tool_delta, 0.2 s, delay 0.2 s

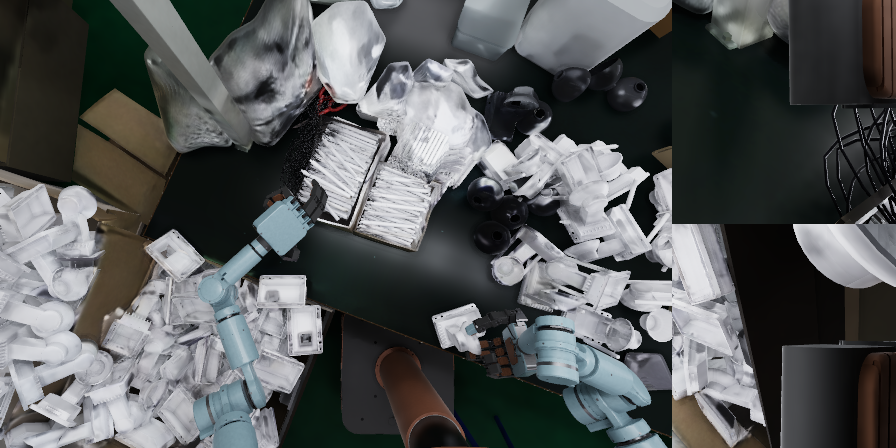R 340 937 -231, -97 23 0, -14 -62 77, 77, tips -71 -62 115, -97 -158 118, -68 -159 116, -14 -81 62, 5 -92 53. L -122 956 100, -41 83 38, 52 -13 84, 129, tips -80 53 119, -112 200 97, -84 207 96, -12 82 61, 8 92 53. Camera 1082, 0 100 7, 100 0 0

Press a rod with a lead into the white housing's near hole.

R500500500500500500498t500500500m500499500r500500500l500500500 L499499505501501501501t500500500m500500500r500500500l500500500
